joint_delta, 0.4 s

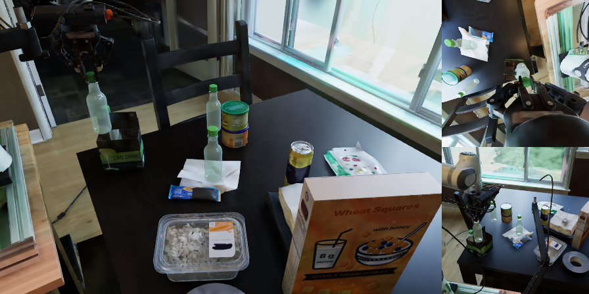R joints -5 -37 -18 -156 -11 119 -82, 314 -132 289, -1 2 -100, -93 36 1, 25. Camera 197 -922 602, 43 69 -58, 85 -52 0

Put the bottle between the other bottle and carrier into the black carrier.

R499501504507500498511475
